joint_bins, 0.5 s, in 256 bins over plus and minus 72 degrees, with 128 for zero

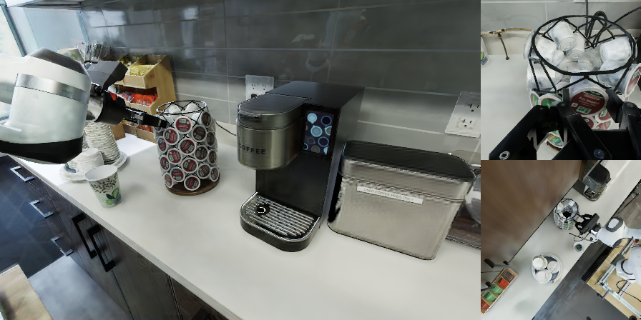R joints 49 -38 -50 -150 -118 159 -83, 535 29 249, 87 -1 -49, -2 -100 0, 47. Camera 171 -542 462, 70 54 -47, 60 -80 -3

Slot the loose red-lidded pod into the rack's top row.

128 128 128 128 128 128 128 179
